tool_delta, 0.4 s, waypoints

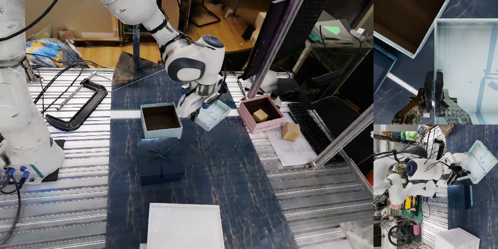R 130 655 619, -1 100 -2, 67 2 75, 2. Camera 773, 12 74 66, 99 -15 0

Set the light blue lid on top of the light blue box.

R559417495497500467498
